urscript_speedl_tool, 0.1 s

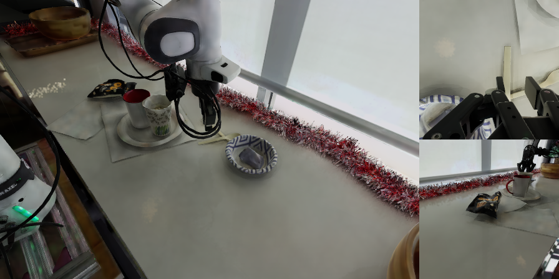R 4 413 522, 6 100 1, -21 0 98, 31. Camera 494, 2 68 74, 100 -3 0

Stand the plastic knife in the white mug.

speedl(in_tool([-0.004, 0.004, 0.077, -0.01, -0.02, 0.01]), a=5)
rq_move(165)
